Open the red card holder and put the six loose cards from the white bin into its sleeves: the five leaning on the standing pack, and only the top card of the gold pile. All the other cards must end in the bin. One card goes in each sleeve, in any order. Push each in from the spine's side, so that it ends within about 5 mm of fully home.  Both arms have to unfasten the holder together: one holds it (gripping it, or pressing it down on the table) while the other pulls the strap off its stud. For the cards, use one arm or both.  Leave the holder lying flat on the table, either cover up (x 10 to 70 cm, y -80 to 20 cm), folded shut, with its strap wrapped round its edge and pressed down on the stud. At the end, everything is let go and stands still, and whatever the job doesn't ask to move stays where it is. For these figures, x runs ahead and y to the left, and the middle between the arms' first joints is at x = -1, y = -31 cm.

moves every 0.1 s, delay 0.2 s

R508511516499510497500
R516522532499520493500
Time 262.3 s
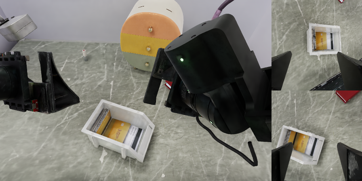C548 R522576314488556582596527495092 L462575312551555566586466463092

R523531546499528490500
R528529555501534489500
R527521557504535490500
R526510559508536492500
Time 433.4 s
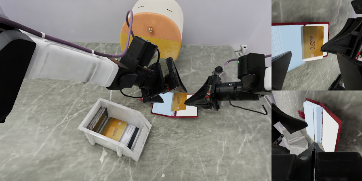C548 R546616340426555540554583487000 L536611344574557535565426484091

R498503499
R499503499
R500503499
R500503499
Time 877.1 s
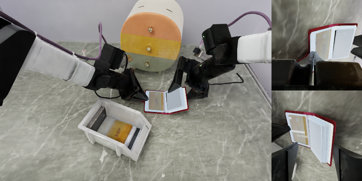C548 R541615348462585537589544491070 L514625351572561532566425497000

R505505500 L498508496498500502500
R505505499 L497507497498500502500
R500500499503502505500 L497507497
R495493499506504512500 L497507497
R489487498509506518500 L497507497498500502500
R482477497510507523500 L497507497
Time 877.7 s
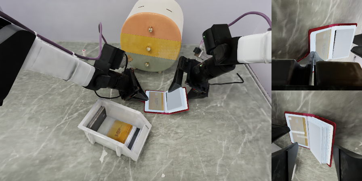C548 R542617349462584539589545491070 L514625351572561532566425497000

R473467501513507525500 L497507496498500502500
R468463504514507526500 L497507497
R461467504513506520500 L497507497498500502500
R454472503511505514500 L497507496498500502500
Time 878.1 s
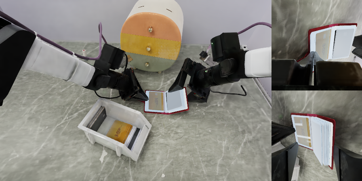C548 R539614348453573550580559489070 L514625351572561532566425497000

R460477502508503510500 L498507496
R466487502505503507482 L497507496498500502500
R475496502503504505482 L497507497
R480500501502503504487 L498507496498500502500
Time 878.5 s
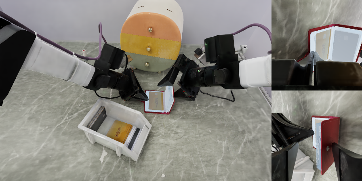C548 R529610350448564556574567492065 L514625351572561532566425497000

R484507498501502503488 L498507496498500502500
R490513497499502503489 L498507496
R494517496498502502481 L499507496
R494517495498501502488 L499507496
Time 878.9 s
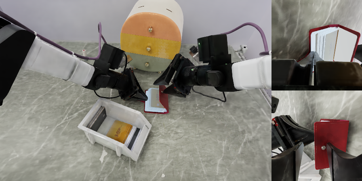C548 R525610351448561559572569493041 L514625351572561532566425497000

R495517493498500501492 L499507496
R495516493498500501489 L499507496
R496518492498500501490 L500507496
R496519491497500500492 L500507496
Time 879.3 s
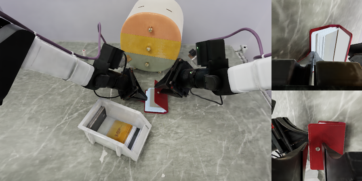C548 R525612352447560560571570493028 L514625351572561532565424497000

R495516491 L500507496
R496515490496500500500 L500507496
R497514489496500500500 L500507496
R498513489496500500500 L500507495
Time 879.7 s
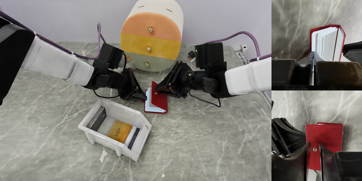C548 R524614353447559561571570494020 L514625351572561532565424497000

R498513488496500500500 L500507496
R498513488495500500500 L501507496
R498513489495500500500 L501507495
R498512489494500499500 L501507495
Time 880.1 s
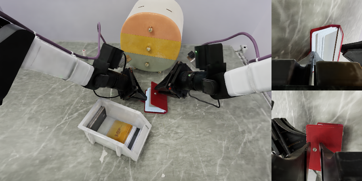C548 R524614353447558562571571495020 L514625352572561532565424497000

R499512489494500499500 L501507496
R500511490495500499500 L501507496
R501509491495500499500 L501507495
R501507494496500499500 L501507495
